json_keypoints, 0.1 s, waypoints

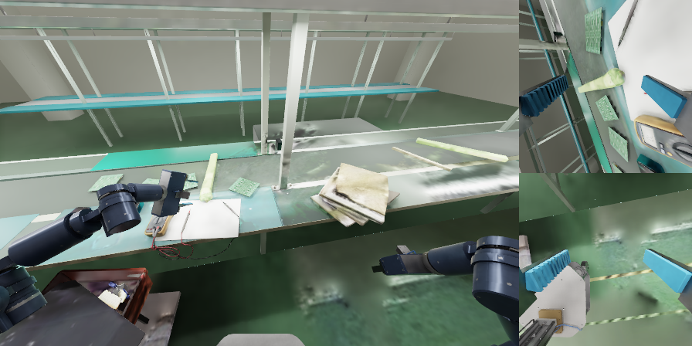R 385 -423 100, 31 1 -95, 1 -100 -1, 92. L 668 293 174, 69 -28 -66, -62 23 -75, 92. Base. Camera 149 1 675, 80 0 -61, 0 -100 0
{"right": {"points": [348.6, -424.8, 214.2, 384.7, -367.4, 100.5, 386.3, -479.1, 99.5]}, "left": {"points": [584.9, 326.8, 254.1, 633.3, 306.2, 132.7, 702.8, 280.5, 216.1]}, "base": [0.0, 0.0, 0.000]}

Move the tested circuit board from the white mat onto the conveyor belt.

{"right": {"points": [348.1, -424.6, 213.6, 383.8, -367.2, 99.8, 385.6, -478.9, 98.8]}, "left": {"points": [584.3, 325.6, 254.5, 632.9, 305.6, 133.0, 702.8, 280.5, 216.4]}, "base": [13.3, -7.0, -0.018]}
